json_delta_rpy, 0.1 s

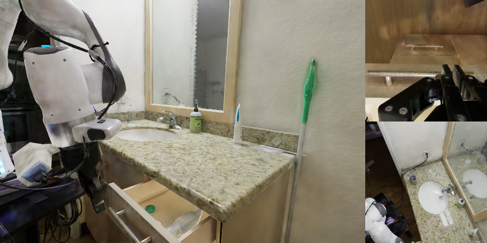R 7 -515 -25, 18 -7 -98, 38 92 1, 12. Camera -271 -842 240, 91 39 -16, 40 -92 2

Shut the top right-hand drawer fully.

{"arm": {"position": {"x": 1.5, "y": -3.0, "z": -18.0}, "rotation": {"roll": -0.4, "pitch": -1.0, "yaw": 0.3}, "grip": 0.00}}
